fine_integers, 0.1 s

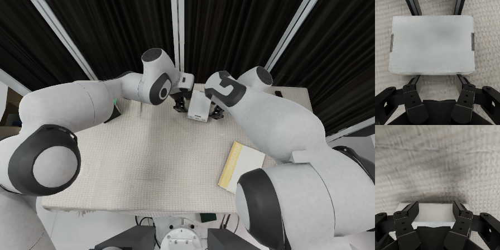R 638 -119 37, 8 37 -93, -99 16 -2, 56. L 655 3 41, -4 -35 -94, -99 16 -2, 56. Camera 234 -2 863, 36 0 -93, 4 -100 2
63841,-11910,3666,-18291,21443,3362,5604,65462,319,4084,18497,-21753,3559,5591

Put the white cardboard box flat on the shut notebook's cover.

61665,-11451,7744,-18403,21461,3626,5593,63246,-1983,7732,18345,-21476,3521,5580
